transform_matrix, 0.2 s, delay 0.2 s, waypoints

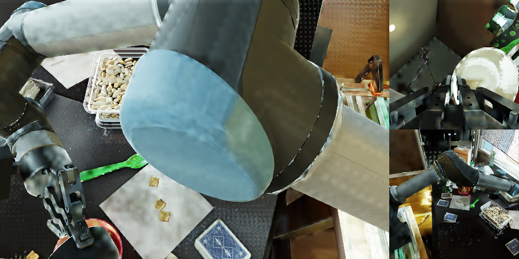R 580 143 153, -66 74 15, 37 50 -78, 8. Camera 417 169 553, 3 -46 -89, -100 -7 0
matrix: 0.650 0.375 -0.661 0.580 0.462 0.495 0.735 0.143 0.603 -0.784 0.148 0.153; gripper: 0.008

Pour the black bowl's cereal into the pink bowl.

matrix: 0.681 0.323 -0.657 0.585 0.455 0.515 0.726 0.138 0.573 -0.794 0.204 0.152
